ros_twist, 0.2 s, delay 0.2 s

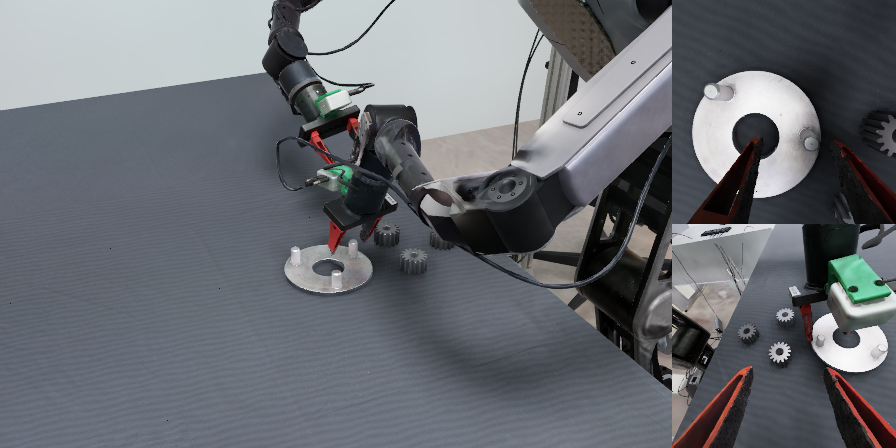R 271 -185 124, -15 83 -54, 99 8 -14, 55. L 322 -76 41, 9 -34 -94, -97 -23 -1, 60. Camera 810 889 685, -38 -78 -49, -90 43 0

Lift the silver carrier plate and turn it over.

right_twist: {linear: {x: 0.000, y: 0.000, z: 0.000}, angular: {x: 0.00, y: 0.00, z: 0.00}}
right_gripper: {position: 0.056}
left_twist: {linear: {x: 0.001, y: -0.001, z: -0.021}, angular: {x: 0.00, y: 0.00, z: 0.00}}
left_gripper: {position: 0.060}
